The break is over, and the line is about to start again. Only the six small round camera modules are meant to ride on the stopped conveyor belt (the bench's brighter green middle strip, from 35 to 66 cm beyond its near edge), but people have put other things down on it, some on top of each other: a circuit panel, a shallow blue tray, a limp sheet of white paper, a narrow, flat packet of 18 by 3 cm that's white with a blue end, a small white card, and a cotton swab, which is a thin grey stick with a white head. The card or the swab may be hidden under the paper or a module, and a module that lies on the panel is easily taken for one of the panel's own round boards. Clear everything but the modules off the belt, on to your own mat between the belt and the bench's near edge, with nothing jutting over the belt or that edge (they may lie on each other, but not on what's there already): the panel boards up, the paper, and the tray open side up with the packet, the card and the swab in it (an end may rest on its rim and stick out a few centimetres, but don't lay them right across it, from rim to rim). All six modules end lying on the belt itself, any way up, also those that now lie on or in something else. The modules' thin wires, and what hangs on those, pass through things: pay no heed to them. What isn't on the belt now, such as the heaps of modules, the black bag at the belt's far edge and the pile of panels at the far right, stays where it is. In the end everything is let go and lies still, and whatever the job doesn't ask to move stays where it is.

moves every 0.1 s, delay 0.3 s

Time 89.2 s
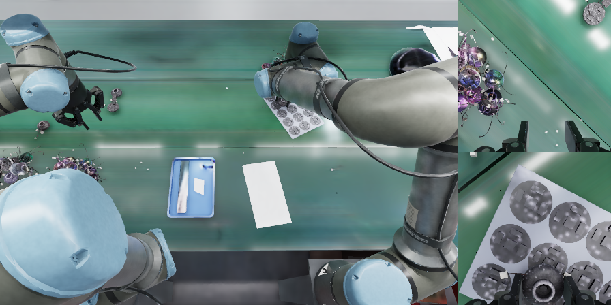C563 R555715413500600500582500443041 L403673361500600500570500571038

hold
R500492500
R500484500
R506475503
R513473505
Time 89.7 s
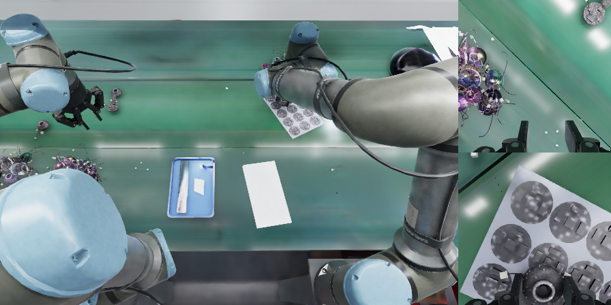C563 R555715413500600500582500443041 L403673361500600500570500571038

R512481505
R505492502
hold
hold
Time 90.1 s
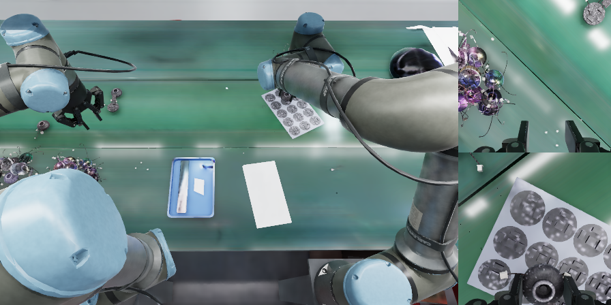C563 R557707413500600500582500443041 L403673361500600500570500571038

hold
R521504510500508500490
R571514528500525500490
R619524540500540500490
R615525532500538500490
R563514515500520500490
